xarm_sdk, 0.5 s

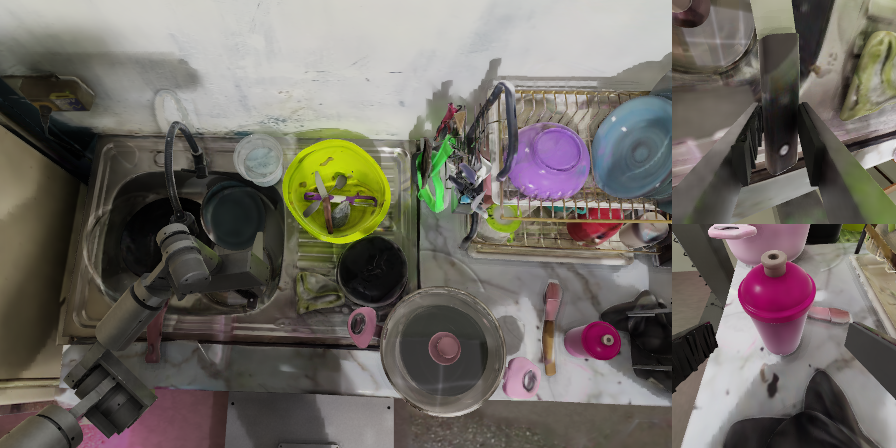R 323 -683 268, 1 81 -59, 100 -4 -3, 96. L 413 115 172, -19 -34 -92, 7 -94 33, 24. Camera 253 -77 1362, 26 1 -96, 2 -100 0
right.set_servo_cartesian([322.7, -682.7, 267.7, -176.8, -53.7, 85.2])
right.set_gripper_position(850)
left.set_servo_cartesian([413.5, 114.6, 172.0, 160.3, 11.9, 0.3])
left.set_gripper_position(209)

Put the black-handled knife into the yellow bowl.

right.set_servo_cartesian([322.7, -682.9, 267.6, -176.7, -53.7, 85.0])
left.set_servo_cartesian([422.8, 108.5, 190.1, 161.2, 5.4, -2.0])
left.set_gripper_position(0)
